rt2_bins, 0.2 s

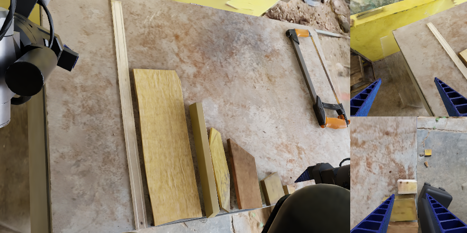R 310 -459 58, 5 -16 -99, -93 -36 1, 61. L 408 303 157, 71 -6 -71, -8 -100 -1, 103. Camera 70 238 706, 42 -36 -83, 16 -88 46

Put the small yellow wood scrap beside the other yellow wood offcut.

0 137 137 165 128 128 127 39 128 128 128 128 128 128 1
